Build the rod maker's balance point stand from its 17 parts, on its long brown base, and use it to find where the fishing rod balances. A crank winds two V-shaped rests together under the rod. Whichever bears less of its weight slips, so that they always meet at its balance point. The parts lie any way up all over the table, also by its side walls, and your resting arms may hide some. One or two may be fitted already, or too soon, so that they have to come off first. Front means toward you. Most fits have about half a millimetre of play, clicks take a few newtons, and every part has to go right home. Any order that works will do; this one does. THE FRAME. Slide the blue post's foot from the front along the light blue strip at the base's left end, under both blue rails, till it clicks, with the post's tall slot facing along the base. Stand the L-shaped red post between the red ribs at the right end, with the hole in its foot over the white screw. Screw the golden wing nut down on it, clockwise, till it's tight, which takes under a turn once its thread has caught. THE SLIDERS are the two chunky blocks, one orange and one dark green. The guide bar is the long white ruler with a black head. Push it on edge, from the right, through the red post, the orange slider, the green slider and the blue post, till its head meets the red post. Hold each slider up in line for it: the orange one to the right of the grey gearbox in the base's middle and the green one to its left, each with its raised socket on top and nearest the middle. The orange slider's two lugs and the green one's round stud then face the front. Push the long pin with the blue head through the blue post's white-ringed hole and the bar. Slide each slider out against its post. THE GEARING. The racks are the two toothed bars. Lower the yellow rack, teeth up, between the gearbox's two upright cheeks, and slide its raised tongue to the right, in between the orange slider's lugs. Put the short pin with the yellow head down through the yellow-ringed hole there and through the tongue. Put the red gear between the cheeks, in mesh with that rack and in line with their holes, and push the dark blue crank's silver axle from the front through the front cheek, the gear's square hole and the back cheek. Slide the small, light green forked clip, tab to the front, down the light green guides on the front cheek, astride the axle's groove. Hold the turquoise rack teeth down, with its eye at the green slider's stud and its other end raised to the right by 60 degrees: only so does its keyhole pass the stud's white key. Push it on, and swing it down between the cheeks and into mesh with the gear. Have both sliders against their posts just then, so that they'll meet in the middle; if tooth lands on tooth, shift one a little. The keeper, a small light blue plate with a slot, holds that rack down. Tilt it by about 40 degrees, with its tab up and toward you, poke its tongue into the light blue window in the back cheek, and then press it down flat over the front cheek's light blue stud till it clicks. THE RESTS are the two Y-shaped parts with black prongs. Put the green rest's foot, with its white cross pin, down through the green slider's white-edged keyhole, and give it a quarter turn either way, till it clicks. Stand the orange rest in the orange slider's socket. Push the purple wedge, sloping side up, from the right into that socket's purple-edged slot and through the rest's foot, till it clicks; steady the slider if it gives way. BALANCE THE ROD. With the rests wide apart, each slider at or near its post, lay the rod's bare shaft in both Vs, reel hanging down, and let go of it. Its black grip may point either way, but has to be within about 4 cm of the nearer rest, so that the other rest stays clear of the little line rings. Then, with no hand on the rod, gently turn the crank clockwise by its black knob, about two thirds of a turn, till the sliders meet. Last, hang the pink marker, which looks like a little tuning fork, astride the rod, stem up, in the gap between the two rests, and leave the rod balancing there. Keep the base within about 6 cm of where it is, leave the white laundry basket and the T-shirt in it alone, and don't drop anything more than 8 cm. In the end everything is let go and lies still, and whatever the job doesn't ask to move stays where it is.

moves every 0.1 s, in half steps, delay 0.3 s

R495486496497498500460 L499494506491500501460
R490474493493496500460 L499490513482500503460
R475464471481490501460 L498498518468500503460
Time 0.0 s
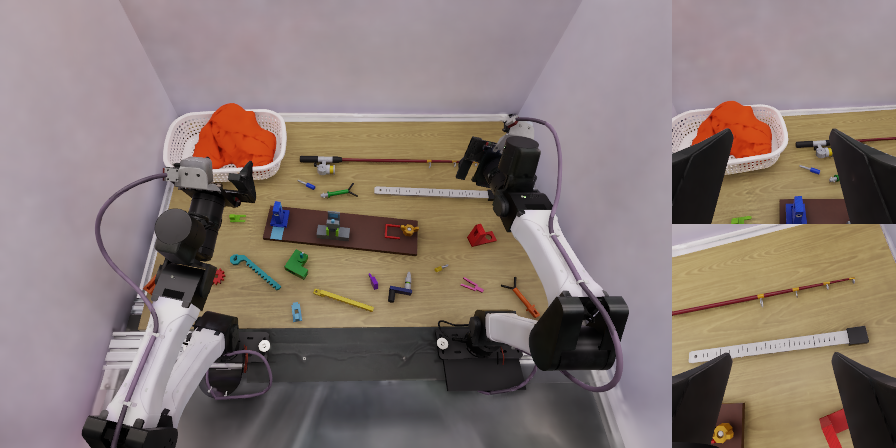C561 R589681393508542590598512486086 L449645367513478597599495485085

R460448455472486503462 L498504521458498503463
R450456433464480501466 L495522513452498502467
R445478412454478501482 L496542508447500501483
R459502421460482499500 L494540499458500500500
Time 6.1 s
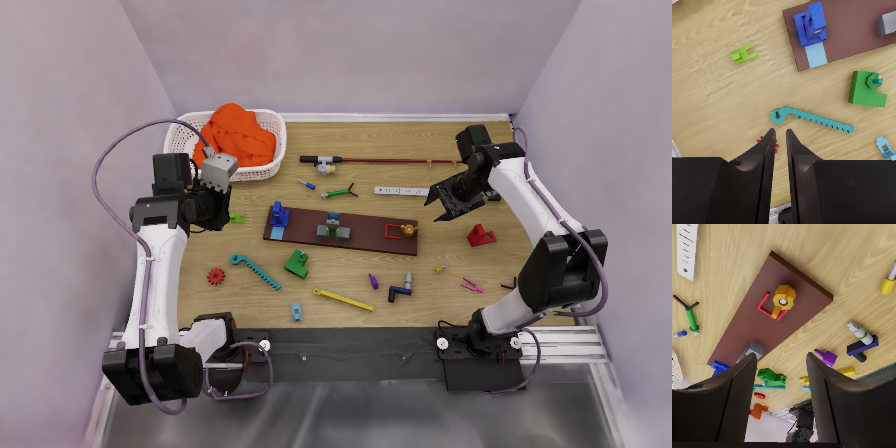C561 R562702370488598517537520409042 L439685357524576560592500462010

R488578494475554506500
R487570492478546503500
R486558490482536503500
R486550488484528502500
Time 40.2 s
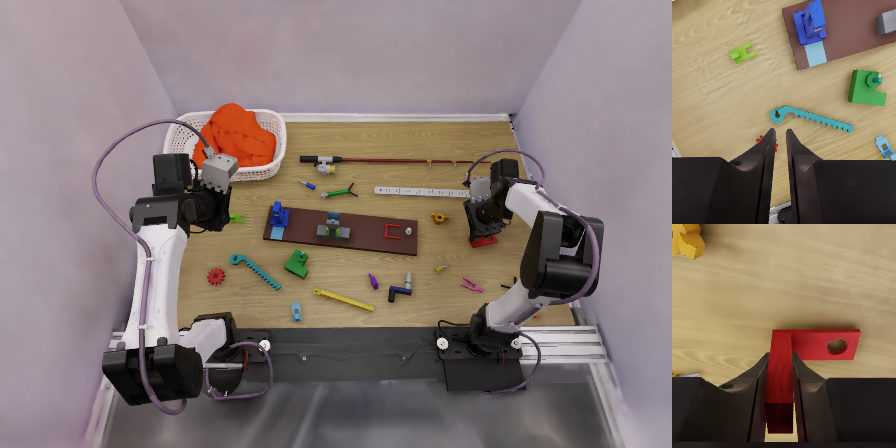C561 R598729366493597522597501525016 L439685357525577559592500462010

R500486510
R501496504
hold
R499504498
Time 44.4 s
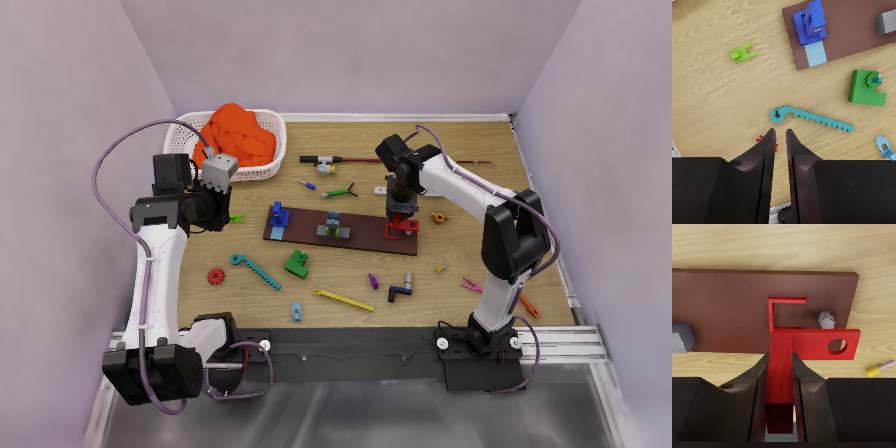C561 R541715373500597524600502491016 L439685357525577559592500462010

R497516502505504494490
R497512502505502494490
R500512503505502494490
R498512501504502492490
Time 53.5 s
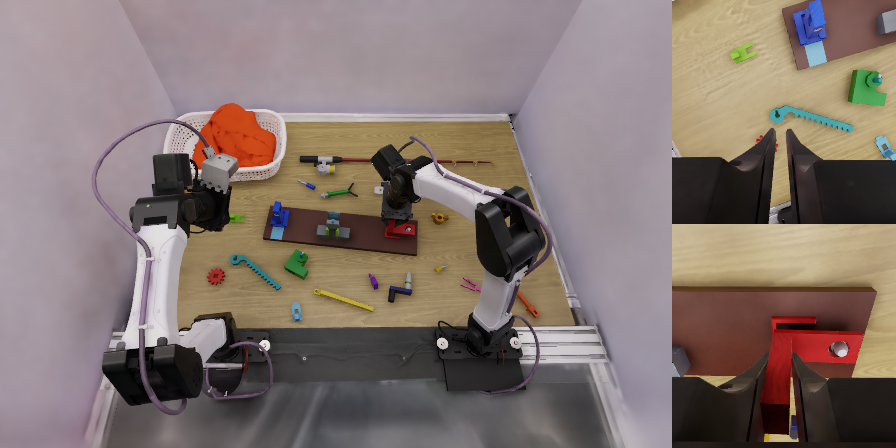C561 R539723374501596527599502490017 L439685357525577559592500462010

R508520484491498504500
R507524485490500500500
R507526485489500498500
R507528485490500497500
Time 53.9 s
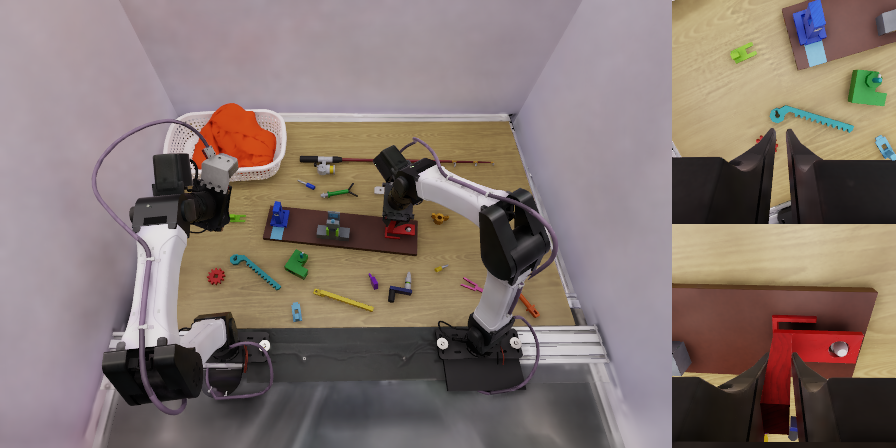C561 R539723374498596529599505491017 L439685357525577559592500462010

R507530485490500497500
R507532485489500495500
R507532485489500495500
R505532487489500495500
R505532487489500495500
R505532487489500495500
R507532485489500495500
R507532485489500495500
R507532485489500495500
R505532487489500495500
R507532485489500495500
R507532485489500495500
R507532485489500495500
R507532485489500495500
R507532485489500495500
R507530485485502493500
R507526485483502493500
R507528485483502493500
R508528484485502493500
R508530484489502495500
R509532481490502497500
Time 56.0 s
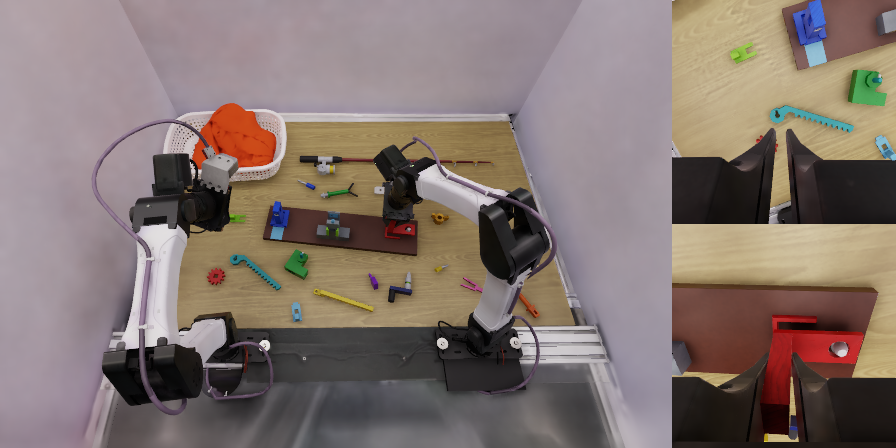C561 R539723374499596527599504491017 L439685357525577559592500462010

R509534481490500497500
R509536481492500499500
R509536481490500497500
R509536481490500497500
R509536481489500495500
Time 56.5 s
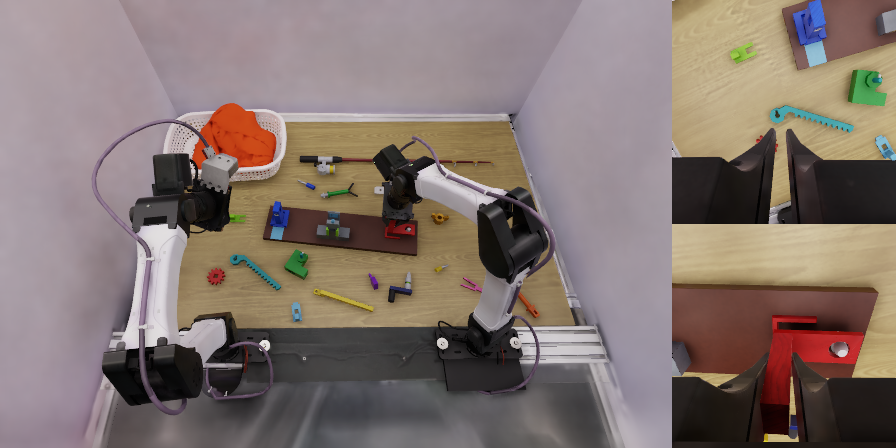C561 R539723374498596527599504491017 L439685357525577559592500462010

R509536481489500495500
R509536481489500495500
R509536481489500495500
R509536481489500495500
R509536481489500495500
R509536481489500495500
R509536481489500495500
R509536481489500495500
R509536481489500495500
R509536481489500495500
R500500500500500500500
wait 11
R502506496497500500500
R504512492493500497500
R504512492493500497500
R506516488490500497500
R507522485488502496500
R508522484487502495500
R508524484487502495500
R510526483487500495500
R510528483488500496500
R509530481488500496500
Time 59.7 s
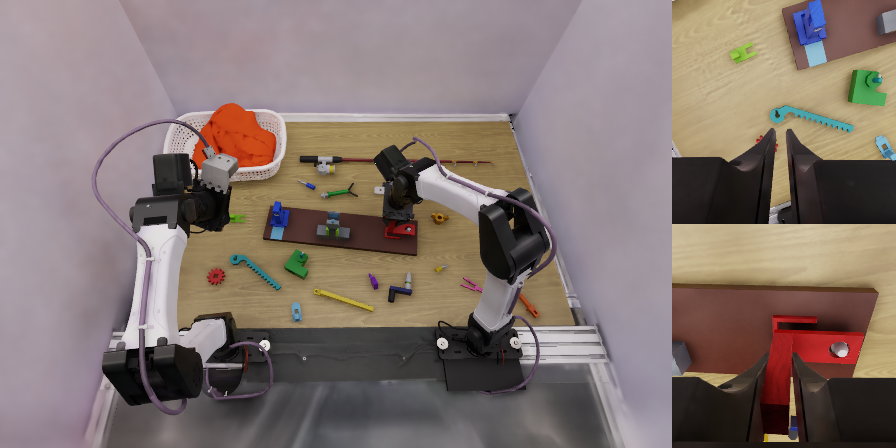C561 R539723374498596528599505491017 L439685357525577559592500462010

R509534481489500498500
R509536481489500498500
R509536481489500498500
R507536483489500498500
R509536481488500496500
R509536481488500496500
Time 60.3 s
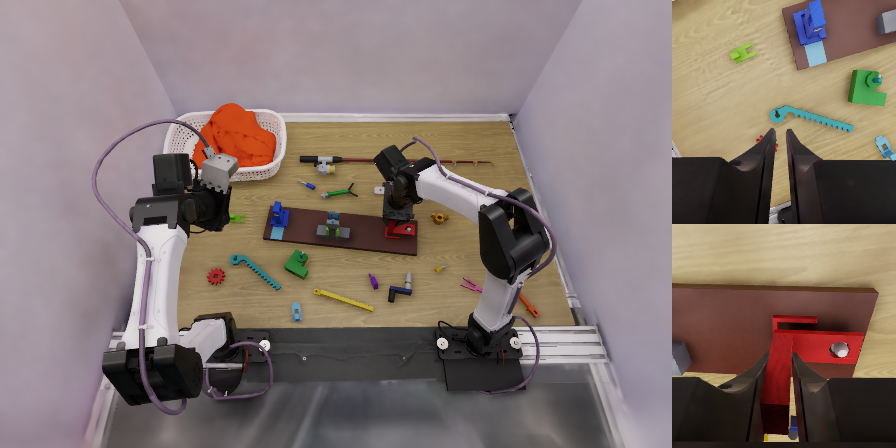C561 R539723374498596528599505491017 L439685357525577559592500462010

R507536483488500496500
R509536481488500496500
R509536481488500496500
R509536481488500496500
R509536481488500496500
R509536481488500496500
R509536481488500496500
R509536481488500496500
R509536481488500496500
R507532483489500498500
R508526484490500497500
R508524484490500497500
R507520485490500497500
R506516488492500499500
R507512490493500497500
R506510491494500499500
R506506491
R507502493
R505500494497500500500
R505500494
R507500495
R507504495
R507506495
R505510497
R505514497
R505518497
R505524497
R505524497
R505522497
R505522497
R505522497
R505524497
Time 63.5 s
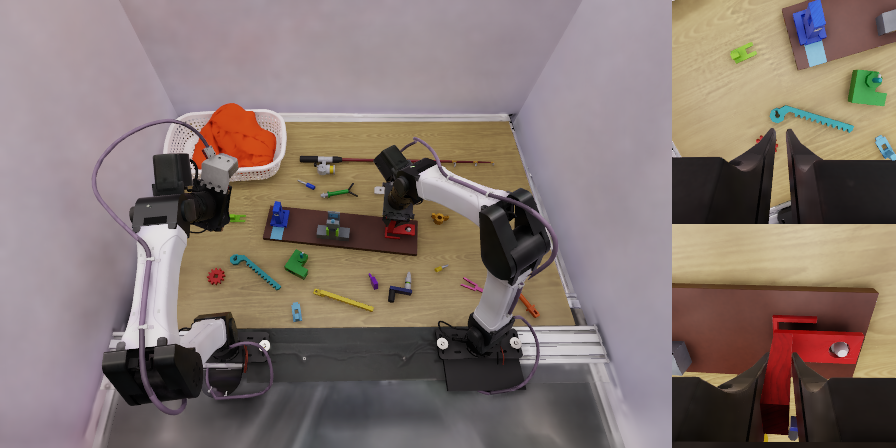C561 R539723374498596528599505491017 L439685357525577559592500462010

R505522497
R505522497
R505524497
R505522497
R505524497
R505522497
R505522497
R505522497
R505518497
R505512497
R505508497
R505502497
R505498497
R505492497
R505492497
R505494497
R505494497
R505494497
R505494497
R505494497
R505494497
R505494497
R500494497
R497494500
R497496502
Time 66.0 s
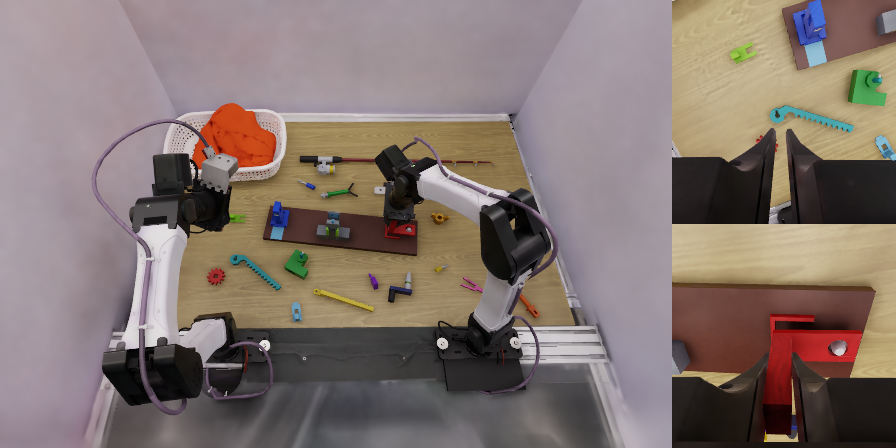C561 R540723374498596527599505490016 L439685357525577559592500462010

R497496502
R495498503
R495498503
R495498503
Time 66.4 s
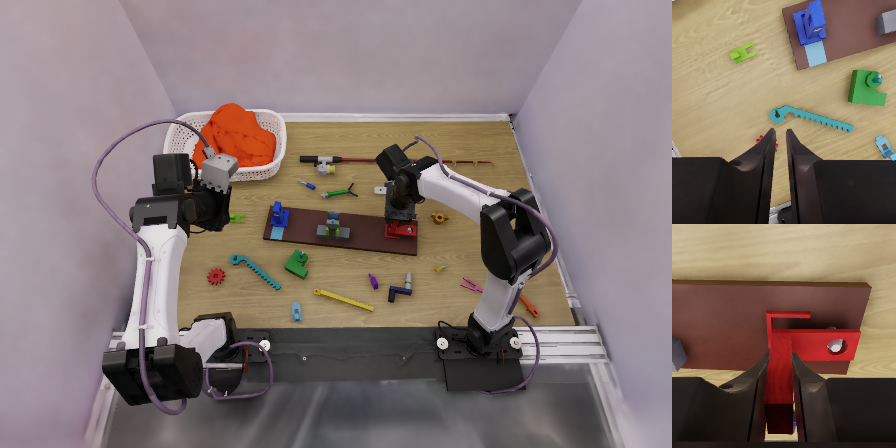C561 R541722373499597526599504490016 L439685357525577559592500462010

R495500503
R495500503
R497500502
R497500502500502497500
R497500502501502494500
R497502502500502493500
R500504497500504490500
R502504496500504490500
R502504496501504492500
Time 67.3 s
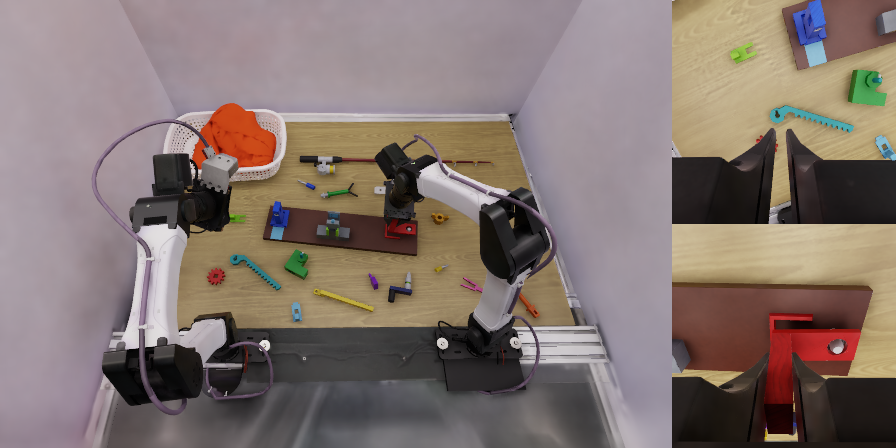C561 R540722374498596526599504491016 L439685357525577559592500462010

R502506496500502493500
R502508496501502494500
R502512496501502494500
R502516496501502494500
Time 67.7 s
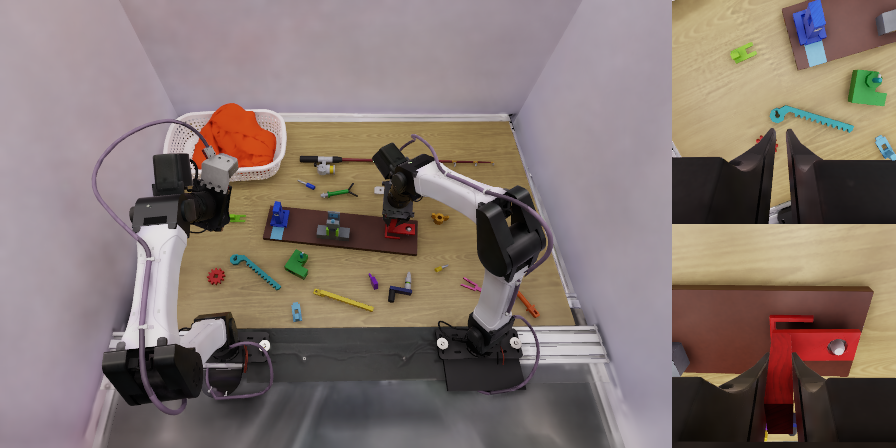C561 R540722374500597526599502490016 L439685357525577559592500462010

R502520496501502494500
R502524496501502494500
R502524496501502494500
R502524496501502494500
R504524495501502494500
R502524496501502494500
R504524495
R504522495
R505518494
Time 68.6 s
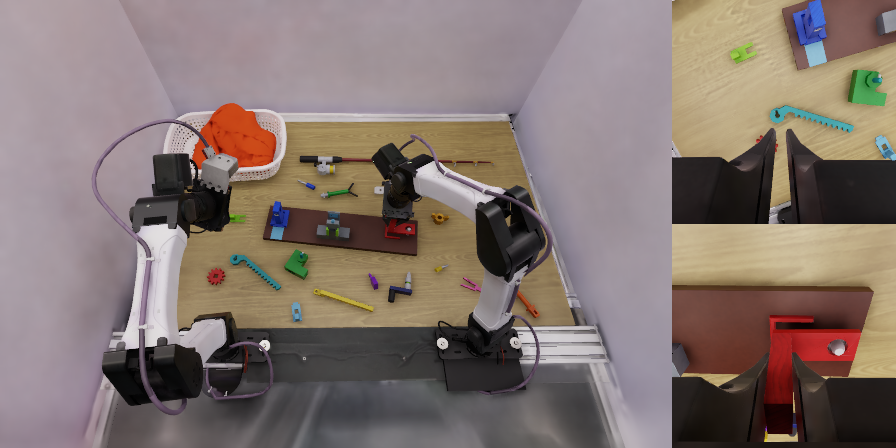C561 R540723374501596526600501490016 L439685357525577559592500462010

R505516494
R505516494
R505516494
R505516494
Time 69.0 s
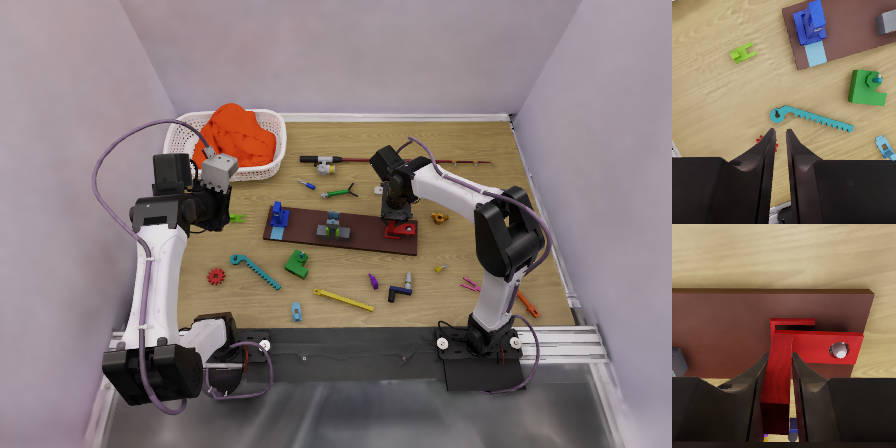C561 R539723375502596528600500490017 L439685357525577559592500462010

R505516494
R505516494
R505516494
R505516494
R505516494
R504510495
R504506495497502500500
R502502496
R500498497500500500500
R502496496
R502496496
R502496496
R503494493
R503496493
R503498493
R504498492
R504500492
R504502492
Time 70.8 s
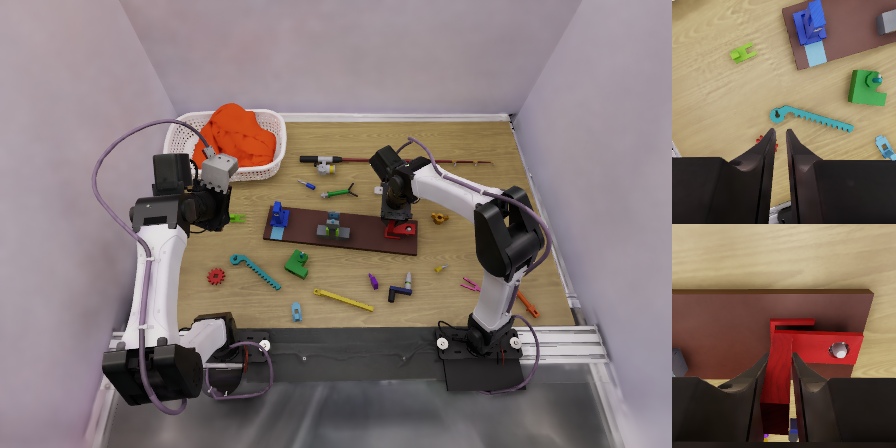C561 R539723375503596528599500490017 L439685357525577559592500462010

R504504492
R504506492
R504510492
R503514493
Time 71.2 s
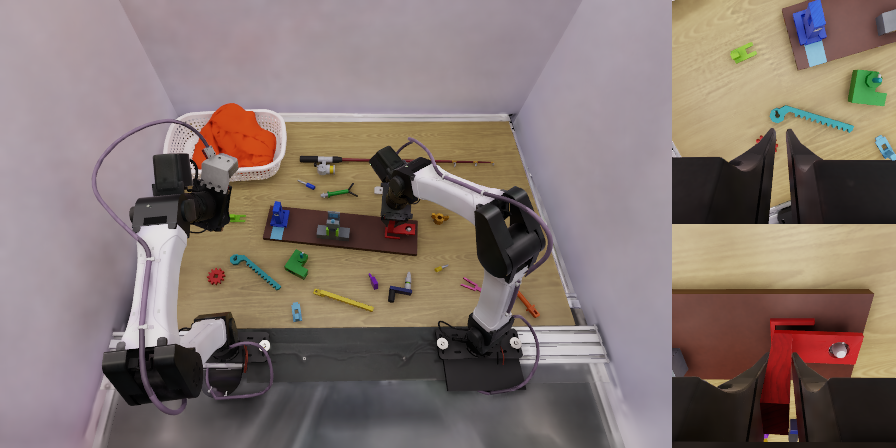C561 R539723375503596529599500490017 L439685357525577559592500462010

R503516493
R503516493
R504516495
R504516495
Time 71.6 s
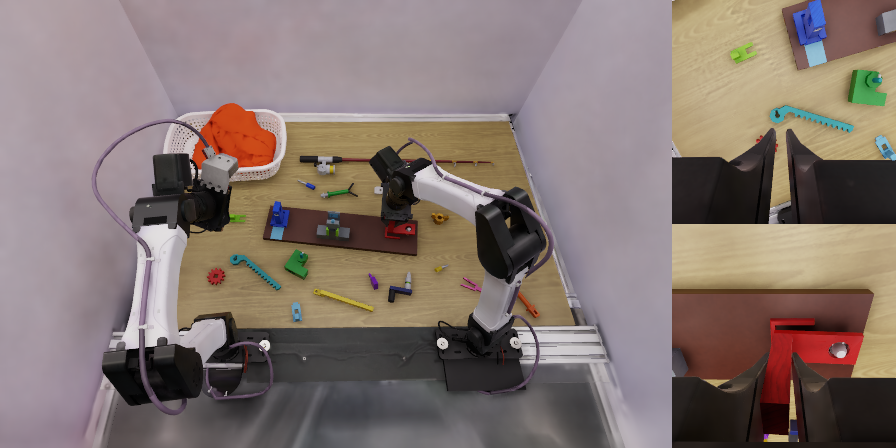C561 R539723375503595530599500490017 L439685357525577559592500462010

R503516493
R503516493
R504516495
R504516495
R504516495
R503516493
R504516495
R504516495
R503516493
R503516493
R505510494
R505502494493502500500
R507496493493502500500
R507490493492502499500
R507490493492502499500
R507490493492502499500
R507490493493502500500
R507490493493502500500
R506490491493502500500
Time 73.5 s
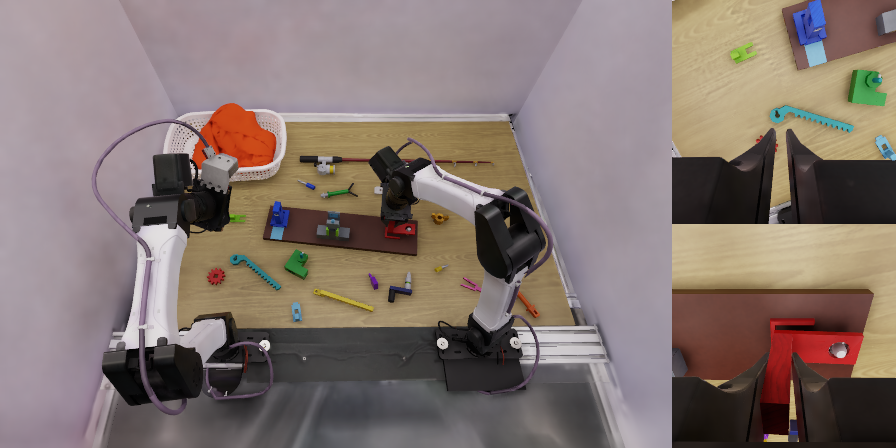C561 R539723375503596529600500490017 L439685357525577559592500462010

R503490490494500502500
R504490492
R500490497
R499490498
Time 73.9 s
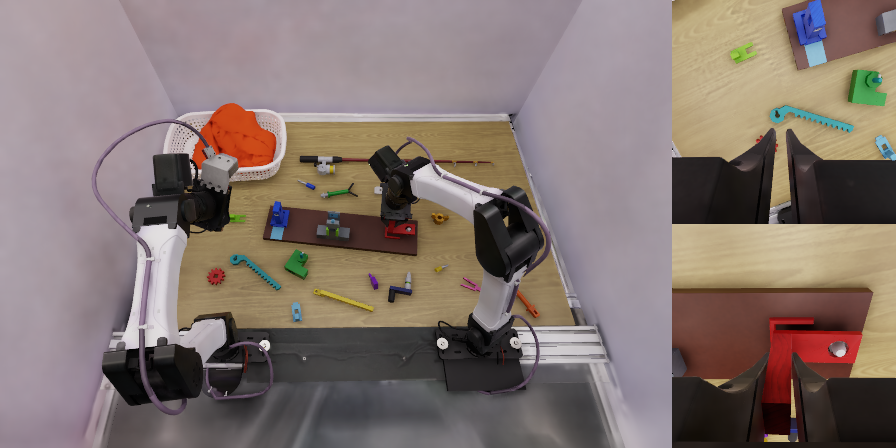C561 R540723374504596527599499490016 L439685357525577559592500462010

R497490500
R497490500
R496492501
R496492501
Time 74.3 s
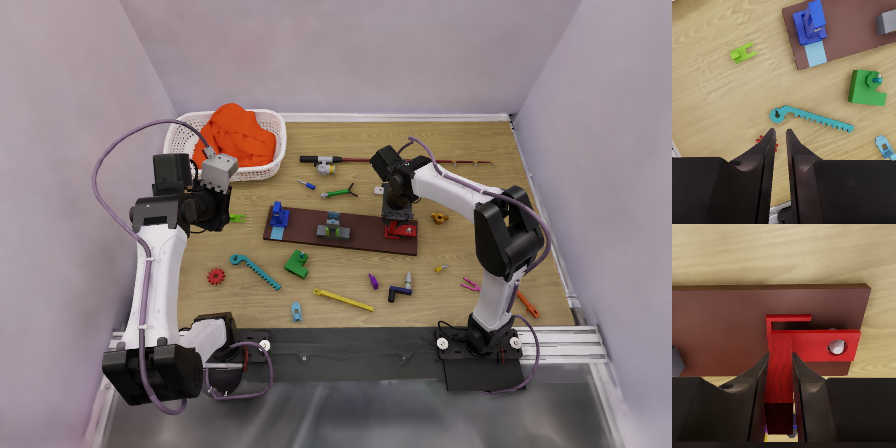C561 R540723374504597526599499489016 L439685357525577559592500462010

R497492502
R498492501
R500492503
R498494501
R498494501
R500494500
R501494502
hold
R500504503
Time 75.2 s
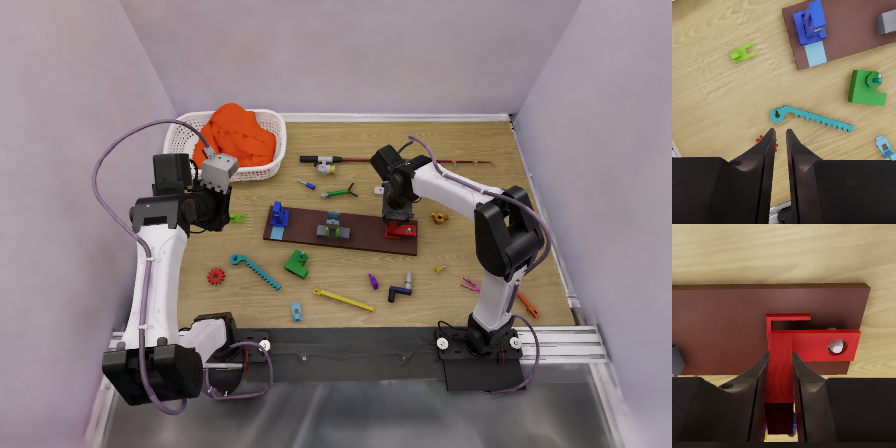C561 R540723373503597525599500490016 L439685357525577559592500462010

R500506503
R500506503
R502508503
R502510506
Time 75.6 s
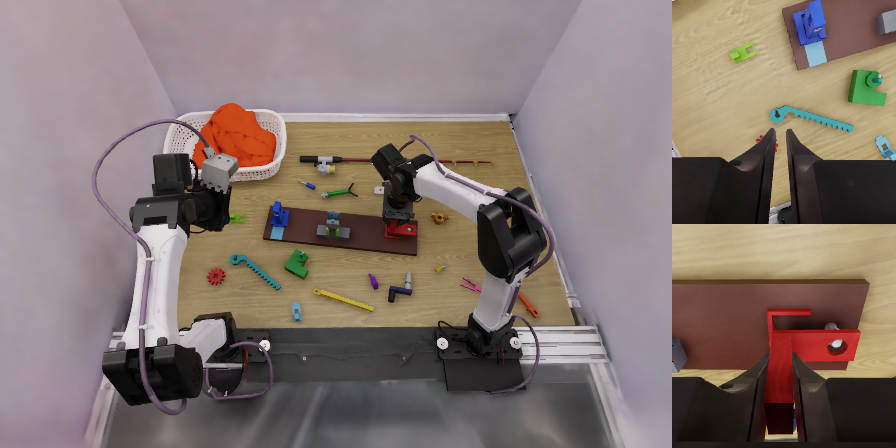C561 R540721373502597526599500490016 L439685357525577559592500462010

R502510506
R502512506
R500514507
R500516507
R500518507
R500520507
R500522507
R500524507
R500526507
R501528504
R501528504
R502528503
R504528502
R504528502
R504528502
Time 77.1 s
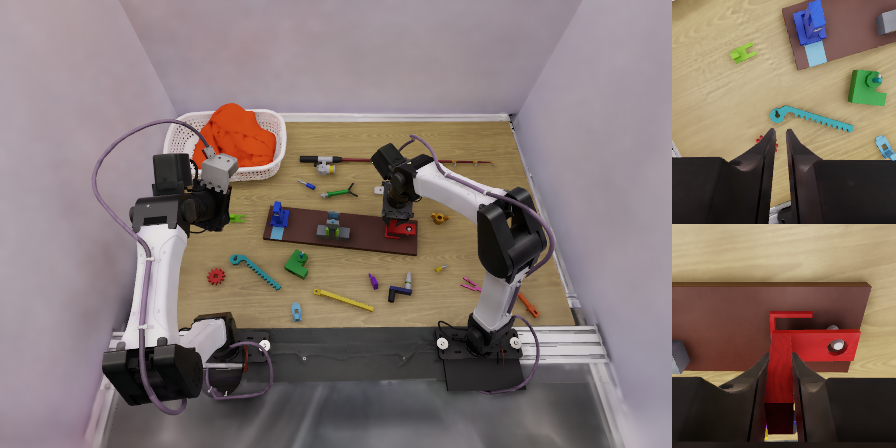C561 R540721374502596527599501490016 L439685357525577559592500462010

R503524500
R504516502
R503516500
R503514500
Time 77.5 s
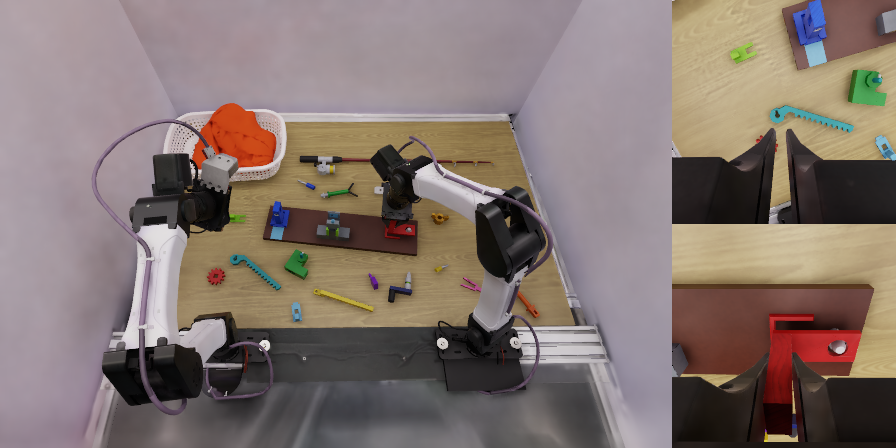C561 R540723374502596526599501490016 L439685357525577559592500462010

R504514499
R504512499
R504512499
R504512499
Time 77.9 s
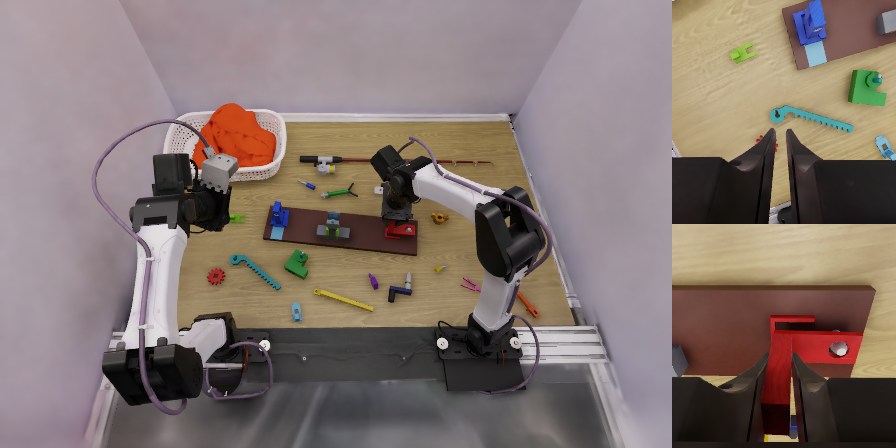C561 R539723374502596527599501490016 L439685357525577559592500462010

R504512499
R504512499
R504512499
R504512499
R504512499
R504512499
R506510498
R506506498
R501488502
R502476499
R503474498
R503474498
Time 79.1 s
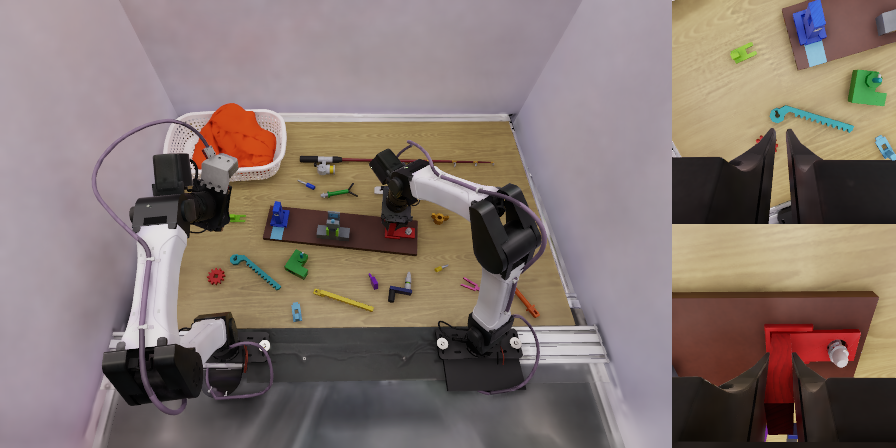C561 R540727374503597525599499490016 L439685357525577559592500462010

R503474498
R506474498
R506474498
R506474498
R503476498
R503478498
R503480498
R502482496
R502482496
R502482496
R503480498
R502480496
R500482497
R500482497
R502486499
R502488499
R502488499
R502488499
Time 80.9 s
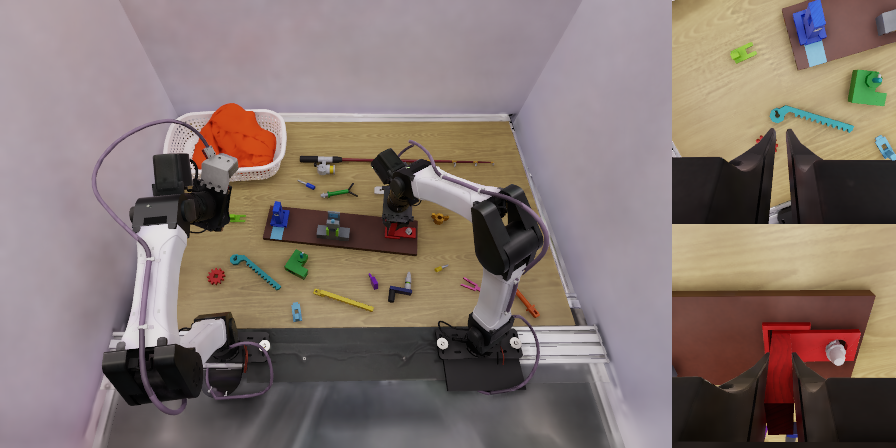C561 R541727374503597525599500490016 L439685357525577559592500462010

R502488499
R500488500
R500490500
R500490503
R500492503
R497492502
R497492502
R498492504
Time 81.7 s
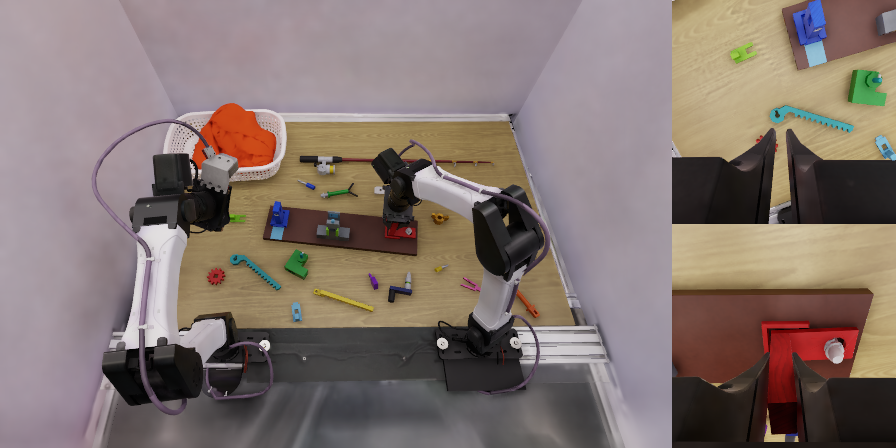C561 R541726374503597525599500489017 L439685357525577559592500462010

R497494502
R497494502
R497494502
R500494503
R500494503
R500494503
R497496502502502499500
R497498502502502496500
R495500503503504493500
R495500503504504492500
R495502503504504492500
R493504507506504491500
R493506510506504491500
R494508512507502493500
R493510515507502493500
R493514515507502493500
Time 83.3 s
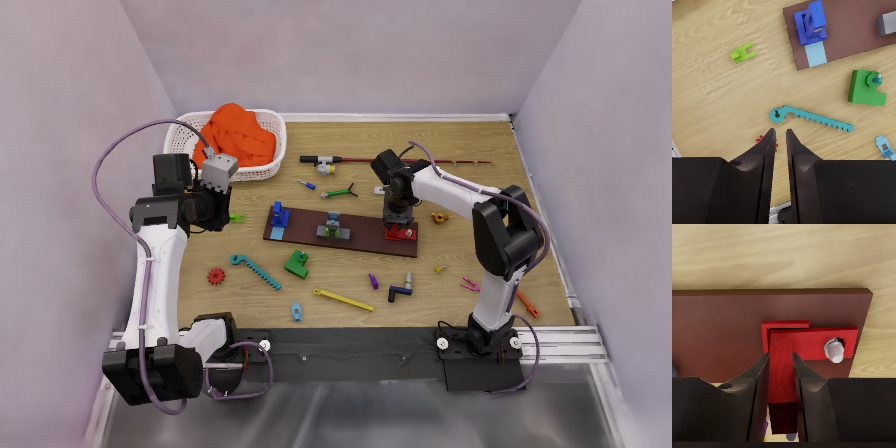C561 R541726372504597524599498488017 L439685357525577559592500462010

R495518513507502493500
R495520511504500492500
R495520511504500492500
R497522510503500490500
R497520510504502492500
R497520510503502490500
R497520510504502492500
R497520510503500490500
R497520510503500493500
R497518510
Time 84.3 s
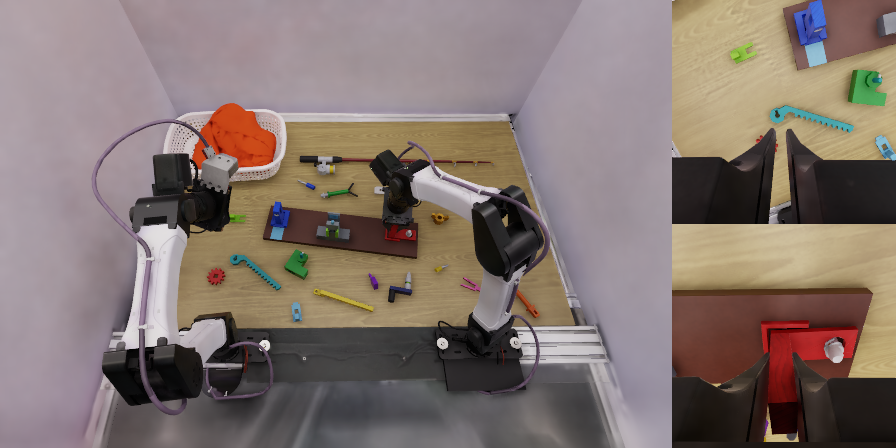C561 R541726372505597524599498487017 L439685357525577559592500462010

R497516510
R499516508
R497514507
R497514507
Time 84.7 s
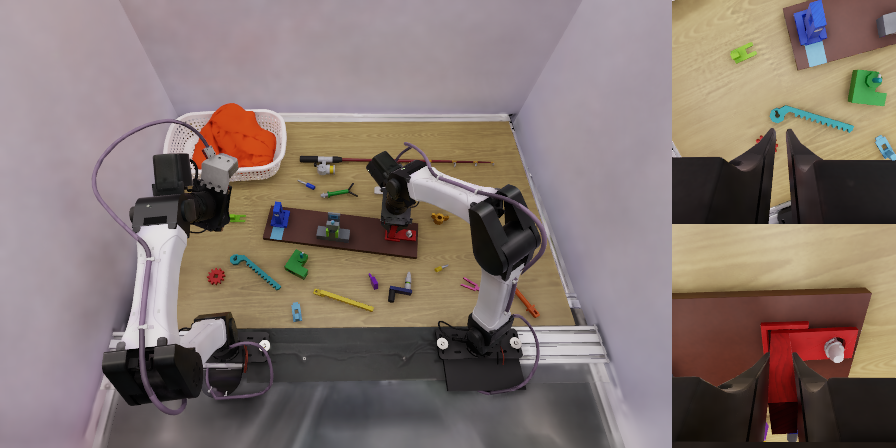C561 R541727372509597525599495487017 L439685357525577559592500462010

R497514507
R499512506
R499510506
R499510506
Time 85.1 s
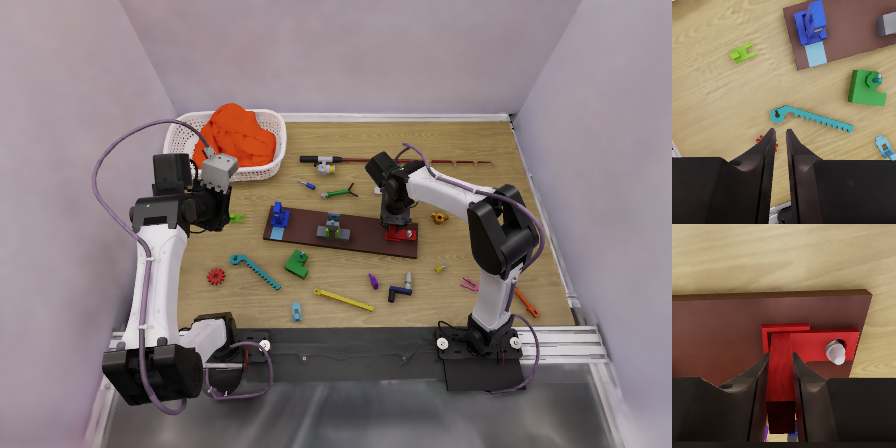C561 R541727372509596525599494487016 L439685357525577559592500462010

R499510506
R498510504
R498510504
R497510502
R498510504
R497510502
R498510504
R497510502
R497508502504500502500
R496506501
R496504501506500505500
R497504500507500507500
R497502500509500506500
R497500500507502507500
R497502500506502505500
R497506500506502505500
R497504500505502504500
